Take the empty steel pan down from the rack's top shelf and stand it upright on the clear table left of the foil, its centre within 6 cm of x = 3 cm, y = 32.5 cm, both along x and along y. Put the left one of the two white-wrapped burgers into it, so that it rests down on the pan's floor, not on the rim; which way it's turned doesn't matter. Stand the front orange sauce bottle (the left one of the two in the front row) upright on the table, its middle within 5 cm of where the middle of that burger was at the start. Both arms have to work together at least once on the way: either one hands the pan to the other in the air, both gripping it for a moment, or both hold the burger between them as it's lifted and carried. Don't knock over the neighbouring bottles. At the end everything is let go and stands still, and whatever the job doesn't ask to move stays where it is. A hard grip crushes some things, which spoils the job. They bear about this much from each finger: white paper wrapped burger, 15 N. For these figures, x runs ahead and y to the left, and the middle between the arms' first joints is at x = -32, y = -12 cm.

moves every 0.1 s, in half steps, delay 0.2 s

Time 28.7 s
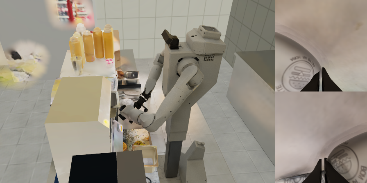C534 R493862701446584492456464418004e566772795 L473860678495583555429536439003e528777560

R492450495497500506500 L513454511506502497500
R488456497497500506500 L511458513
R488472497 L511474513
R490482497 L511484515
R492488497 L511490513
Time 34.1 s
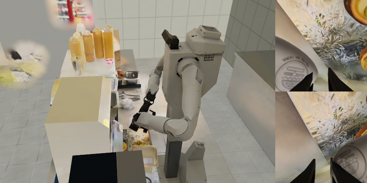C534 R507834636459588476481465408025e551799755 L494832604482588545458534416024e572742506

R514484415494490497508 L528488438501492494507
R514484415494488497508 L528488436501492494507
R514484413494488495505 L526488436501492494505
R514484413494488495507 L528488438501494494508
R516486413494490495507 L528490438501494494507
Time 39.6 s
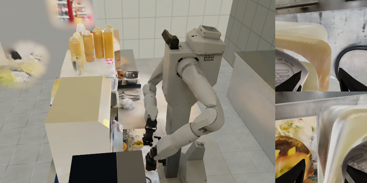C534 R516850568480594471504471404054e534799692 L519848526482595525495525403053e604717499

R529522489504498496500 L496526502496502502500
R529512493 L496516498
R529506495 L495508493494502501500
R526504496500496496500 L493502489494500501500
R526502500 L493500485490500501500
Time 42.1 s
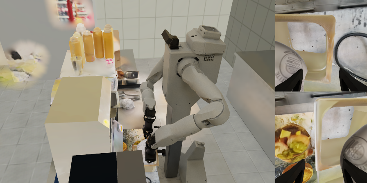C534 R518827571489594469502469405055e527796694 L520827528491598519497519402055e608706499

R503506506 L495496469490500501500
R502504504 L498498480494500501500
R502504504 L501498486
R500504502 L501500490
L501500494
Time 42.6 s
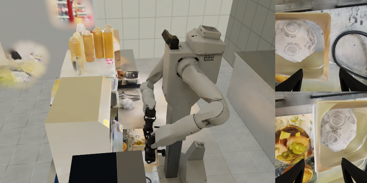C534 R519827571490595469502469405056e528796694 L519826525490598515497515401055e608706499

hold
hold
hold
R497494512
R494486522502500502500
R486470547501500506500
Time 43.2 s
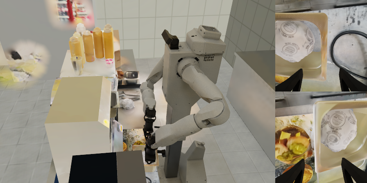C534 R519826572490595469503469405056e527796697 L519826524490598515497514401055e609706499

R474460568501502508500
R463444591501502512500e448472584
R456438602501502512500e441462593
R454432608501502514500
R454434606501504514500
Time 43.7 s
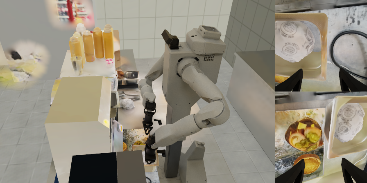C534 R515814591484594470505471404056e521792711 L519826524490598514497514401055e609706499

R462438605501502512500
R464438605501500512500e453442598
R462436607503502512500e450430604
R452428608503504516500
R454428608501502514500
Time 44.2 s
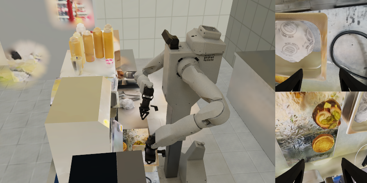C534 R507799615475592472507473404056e512782734 L519826524490598514497514401055e609706499

R464436607501502512500e478424608
R466440609503502512500e482414611
R456428608503502514500
R454422610501502516500
R464432611501502514500e519410620
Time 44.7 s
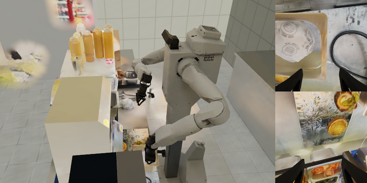C534 R500785638467590473509474404056e508767756 L519826524490598514497514401055e609706499

R465434613501502512500e529404623
R459424619503502514500e542398626
R454414628503504516500e562396630
R457414635503504516500e582394634
R457412641502504518500e602392636
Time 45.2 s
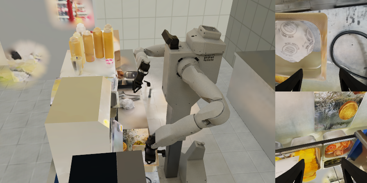C534 R492770661459587474511476404056e515748780 L519826524490598514497514401055e609706499

R456406651504504520500e624386640
R467426619504504516506e602410608
R466420629504504522506e624404610
R465416639505504529500e646398610
R469422636507506529506e652402598
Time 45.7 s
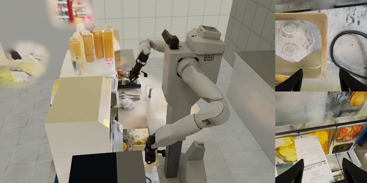C534 R487759679451584475512478403061e528735797 L519826524490598514497514401055e609706499

R472424632507506529505e654402589
R474424628507506531500e657402579
R478436608508506525500e635418561
R480440605508506525506e636420553
R478438602508506527506e639420543
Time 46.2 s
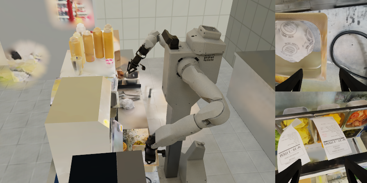C534 R482748698439576478513482402066e551720811 L519826524490598514497514401055e609706499

R479436600506506527500e639422535
R482448581504506520500e612438524
R484458581506506519505e609438516
R489470579507504515505e610438510
R486466583506504517500e610438504
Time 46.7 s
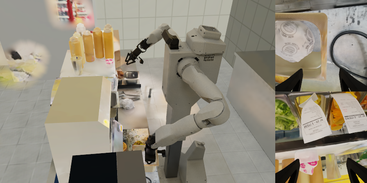C534 R478737714427565481514487402073e573707817 L519826524490598514497514401055e609706499

R488468565505506514500e582454500
R486466565505506514505
R486462561503504516505
R483458571504506518500
R486466561505506513500
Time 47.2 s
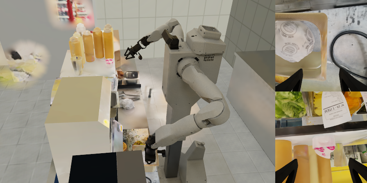C534 R475729729419556484513492401079e592697817 L519826524490598514497514401055e609706499

R487466555503504512506
R487462555503502516506
R486456569504504518500
R488464559503506514500e549472487
R489468549501504512500e539476488
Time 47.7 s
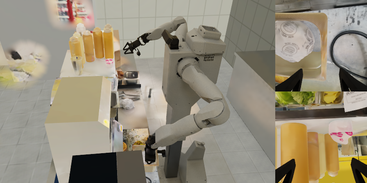C534 R472722741413548487512496401084e604692815 L519826524490598514497514401055e609706499

R490476543503502510500
R490476541503502510500
R491478537501504510500
R493478530501502508500
R496484518
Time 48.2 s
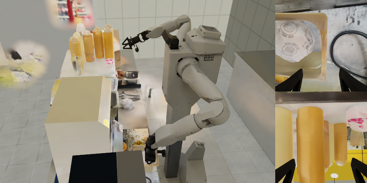C534 R470716752409540490510498400084e612688813 L519826524490598514497514401055e609706499

R497486516501500506506
R497486514499500506506
R497488514500502504500
R497486514502502504500
R497488512501500506500
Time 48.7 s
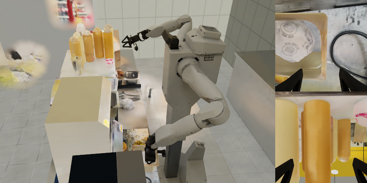C534 R469714755408538491510499400089e615687812 L519826524490598514497514401055e609706499

R497486514
R497488514
R499490508
R500494504e504490496
R500494500
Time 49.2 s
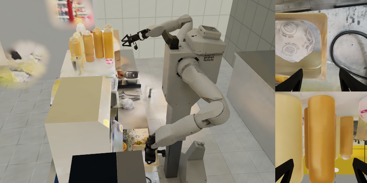C534 R468713757407536491509500400089e616687812 L519826524490598514497514401055e609706499

hold
hold
hold
R486498499
R472498497500500502500
R446498493
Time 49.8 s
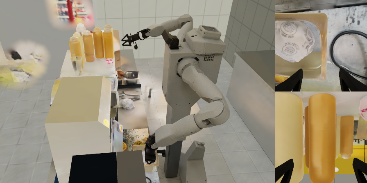C534 R468712758407535492509500400089e613687812 L519826524490598514497514401055e609706499

R431502488
R441504486
R441508486
R435504488
R442500495e433520510
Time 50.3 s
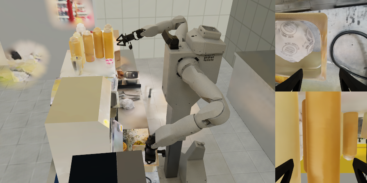C534 R455712756407535491509500400089e599692816 L519826524490598514497514401055e609706499

R441508486e431522508
R439510490
R454508496
R465508487
R469506493
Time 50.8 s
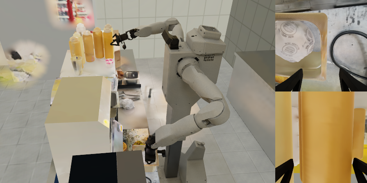C534 R440711755406534491510499400089e584698818 L519826524490598514497514401055e609706499

R472500499
R482502494
R494504495500500500471
R498502500500502502471
R498500500500500502483
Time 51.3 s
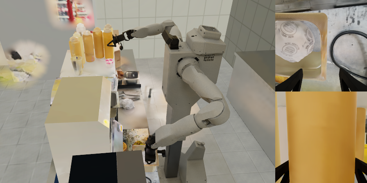C534 R436712754406534491509499400076e578702818 L519826524490598514497514401055e609706499

R498498500500500500488
R500498500500500500488
R500500500500500500488
R502490500
R502482500
R504464500
R506446499
R504446498
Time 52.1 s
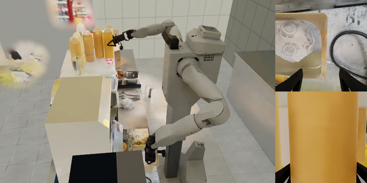C534 R436712754407536491509499400073e578702818 L519826524490598514497514401055e609706499

R498446500499500510490
R496446502499502512490
R496448502499502512490
R496448502499500514490
R494448501499500514490
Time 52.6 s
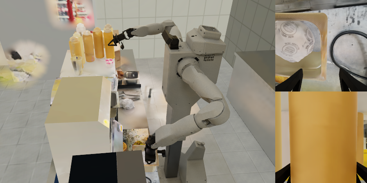C534 R437712754409541491510499400073e578702818 L519826524490598514497514401055e609706499

R494448503499502514490
R495446506499502514490
R496454504499502512490
R498468504499502508490
R498488504
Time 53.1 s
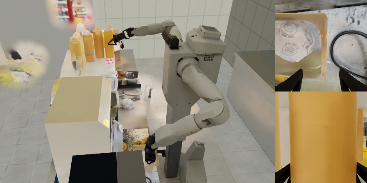C534 R437706753407536490510499400073e577702818 L519826524490598514497514401055e609706499

hold
hold
hold
hold
hold
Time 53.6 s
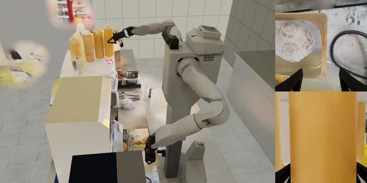C534 R437705754407535491509499400073e579701818 L519826524490598514497514401055e609706499

R514500499
R526500500
R552500501
R570496502
R562492504
R562490506
R566494506
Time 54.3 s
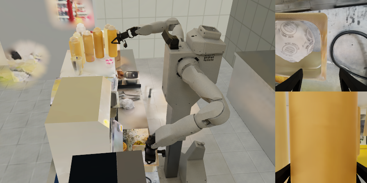C534 R449705754407536491509499400073e592693817 L519826524490598514497514401055e609706499

R578500503e597444477
R558498503e574454479
R554508501502500502490
R559522493
R559528487
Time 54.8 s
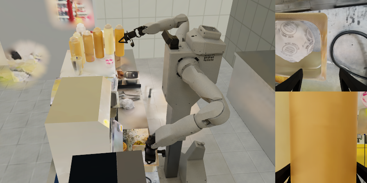C534 R463704754406534491509500400073e608686813 L519826524490598514497514401055e609706499

R544534476500494498490
R529542471498494502490
R523552468498494500490
R520562460498492496490e488486501
R512562457500492498490e473486506
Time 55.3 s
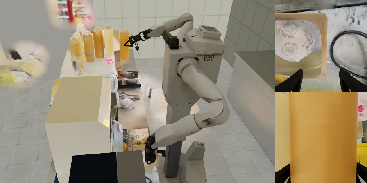C534 R474715747407534487514500401073e615682811 L519826524490598514497514401055e609706499

R508570457498492498490
R507560467498494496490
R508558461498492496490
R508558455498492498490
R510570453498492498490
